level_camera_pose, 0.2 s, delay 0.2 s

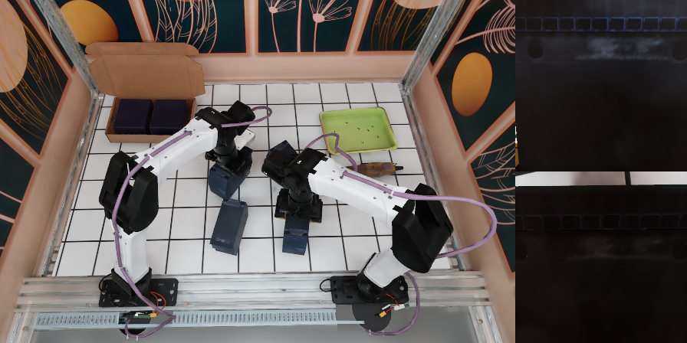R 106 839 338, 4 100 -4, 99 -5 -16, 62. L -79 838 497, 5 99 16, 84 4 -54, 62. Camera 939, 0 87 49, 100 0 0
R526710334504600496599495484062 L480709374505599516584504446062

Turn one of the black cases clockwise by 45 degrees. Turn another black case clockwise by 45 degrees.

R525711335501600498598498480092 L481712375510598516582501443022
